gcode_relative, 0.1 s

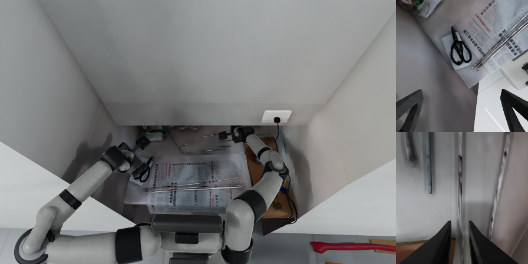R 560 -217 46, 22 5 -98, 95 21 22, 20. L 277 253 344, 31 0 -95, -63 -75 -21, 89. Camera -90 -43 1241, 50 3 -87, 3 -100 -2

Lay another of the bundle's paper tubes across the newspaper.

T1 G91 G1 X2.8 Y-1.4 Z-4.8 A-0.2 B-0.1 C0.2 S20.2
